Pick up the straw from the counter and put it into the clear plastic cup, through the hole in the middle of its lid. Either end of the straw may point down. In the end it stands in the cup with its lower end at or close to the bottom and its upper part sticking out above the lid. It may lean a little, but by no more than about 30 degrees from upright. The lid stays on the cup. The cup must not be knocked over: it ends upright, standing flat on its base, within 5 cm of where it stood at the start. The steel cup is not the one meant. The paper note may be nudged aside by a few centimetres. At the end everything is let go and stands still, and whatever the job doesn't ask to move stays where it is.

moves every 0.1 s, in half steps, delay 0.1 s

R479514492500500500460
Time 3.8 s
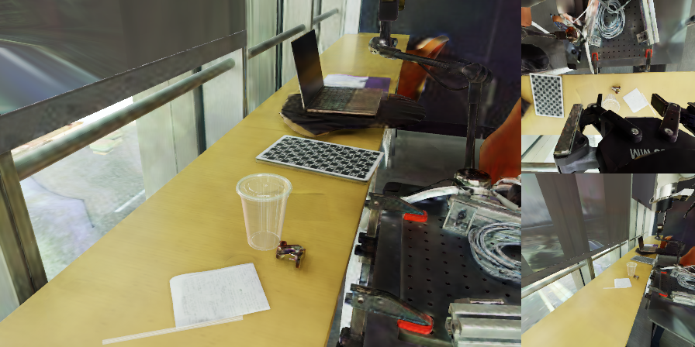C527 R542517392508600502464505407087e649429349

R459526484500498500460
R435542474500496500460
R420552468498496499460
R413556464498496499462
R427540472499498498472
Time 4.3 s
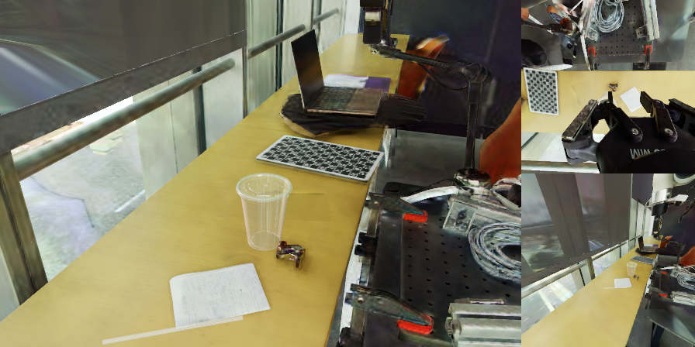C527 R536523389507600503467505406050e643428351

R426540474499498498482
R423540473496496499492
R415546470496494499500
R430538475496496499500
R428542474496494499500
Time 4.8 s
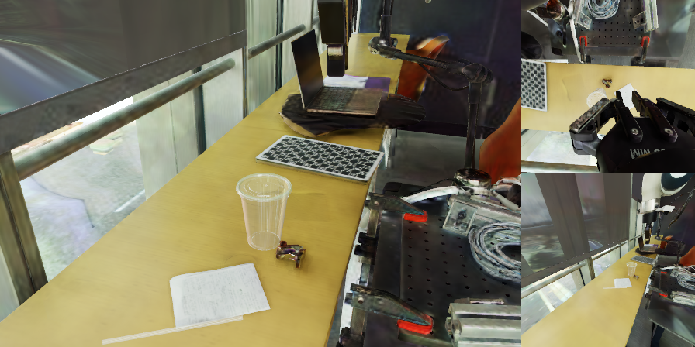C527 R524531384509600503472505404027e630426355

R424546473496492499500
R417552469498490499500
R431542473498492499500
R428546474498490499500
R426548476498488499500
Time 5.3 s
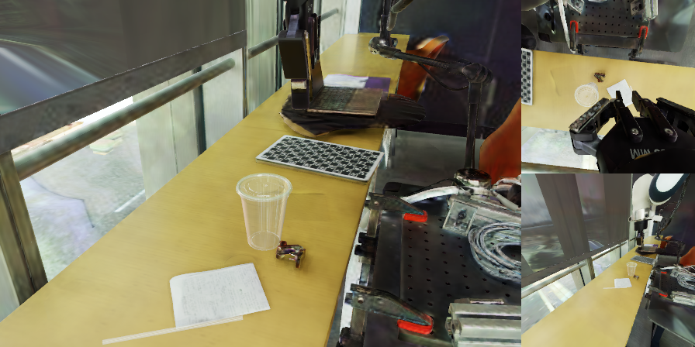C527 R513540379509600502478504403027e616426359

R420554476498486499500
R433544480499488498500
R430548481499486498500
R427552485501482498500
R420558482501480498500
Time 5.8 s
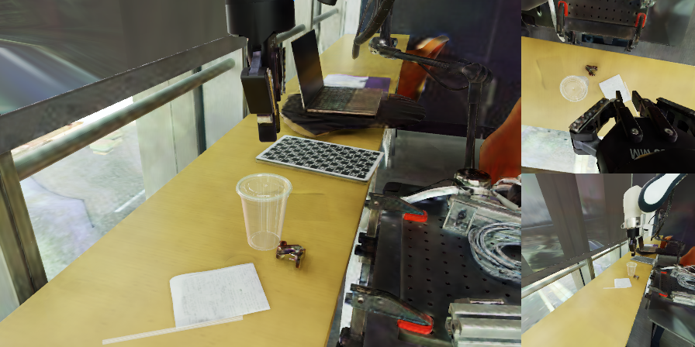C527 R503549374510599501484503401027e602429361

R433548486501484498500
R432552484501484498500
R428556483500482500500
R422562481500478500500
R436550485500482500500
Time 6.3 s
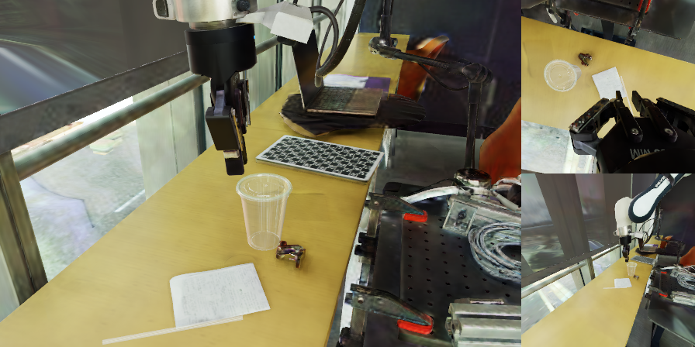C527 R492559370511599502493502400027e589434364

R434554484501482498500
R432558484501482498500
R424564482501480498500
R436554485500484500500
R434560484498482499500
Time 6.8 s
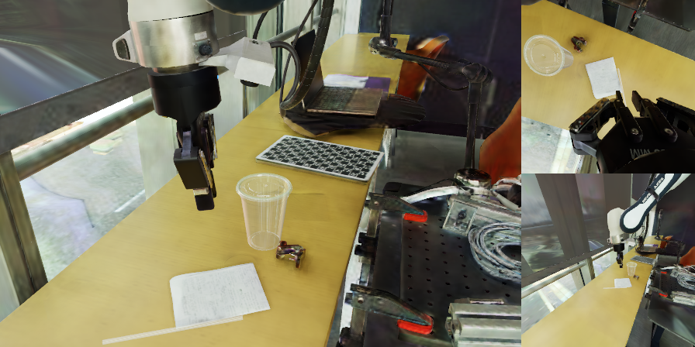C527 R483569366513599502503502400027e577441365

R434562484500482500500
R428568483500480500500
R438556486500484500500
R438564486500484500500
R438568486500484500500
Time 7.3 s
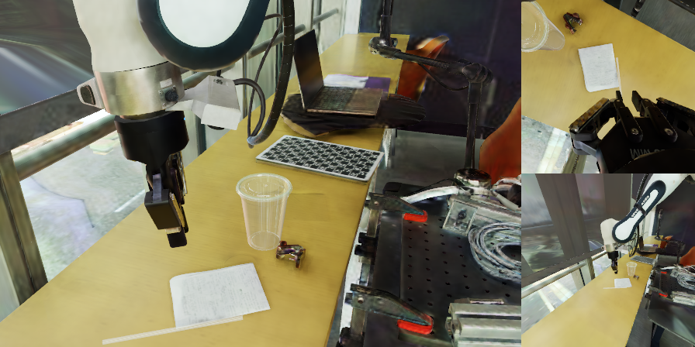C527 R474581363514599502511501401027e566451366

R434576484500482500500
R443562487500486500500
R447568488500488500500
R452566492500490500500
R456564493502492501500
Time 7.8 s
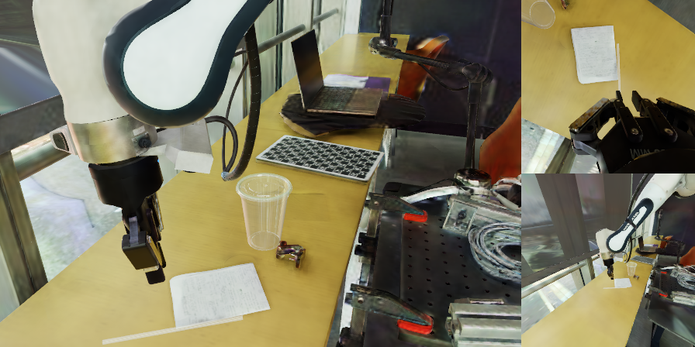C527 R466593360514599502518499402027e557462365

R460560494502492501500
R463550497501492502500
R469542499501494502500
R476534503501494502500
R480526504
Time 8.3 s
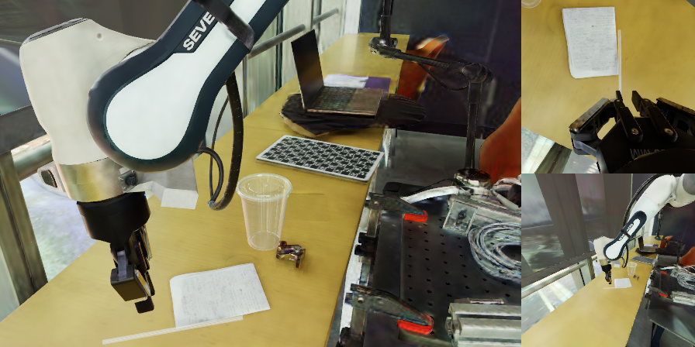C527 R462603358515599502520499402027e552471365

R484522506
R486520504
R486520504
R486522504
R488516505
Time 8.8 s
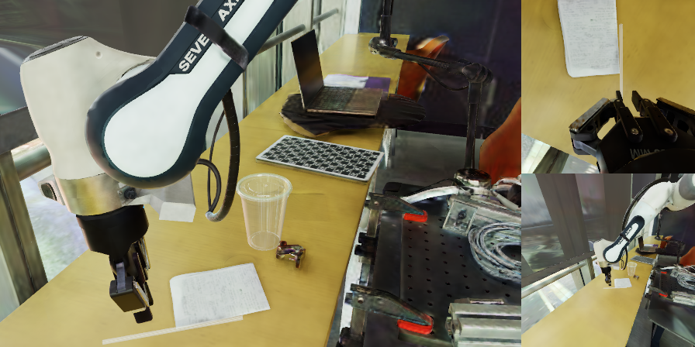C527 R461607358515599501521498402027e551474365

R488510505
R488506507503496503500
R488502507503496503500
R489500507503496503500
R489500507
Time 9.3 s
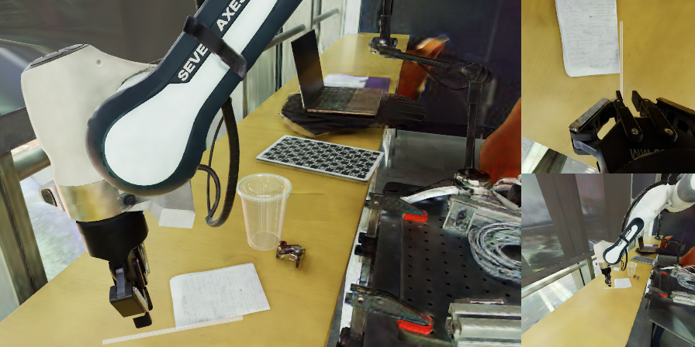C527 R461608358515599501521498402027e550476365

R492502506
R494502505
R497502503
hold
hold
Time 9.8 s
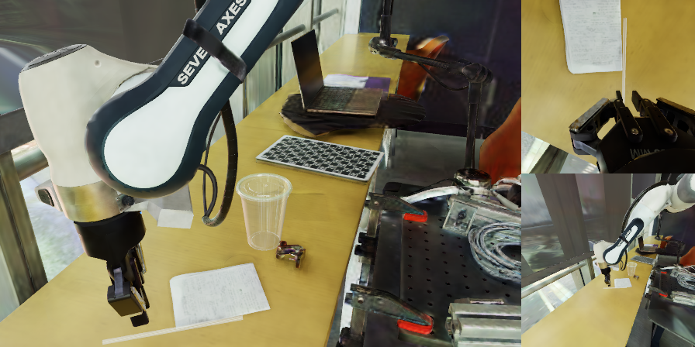C527 R460608359514599503523500403027e550476365

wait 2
R506504500
R509508498
R513512500
R517516499
R519516499
R521514500
R521514500
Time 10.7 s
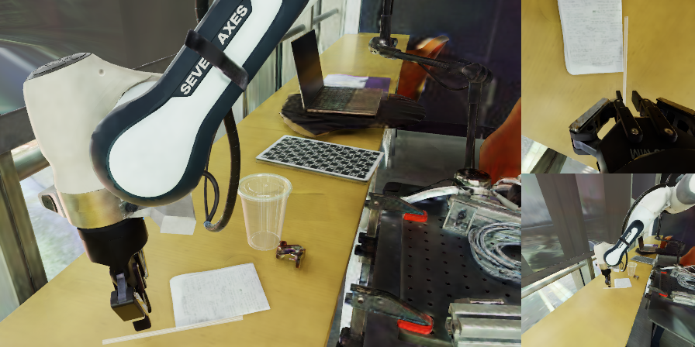C527 R460611359513599503523500403027e549477365

R521514500
R519512499
R519514499501500498500
R519514499
R517512499
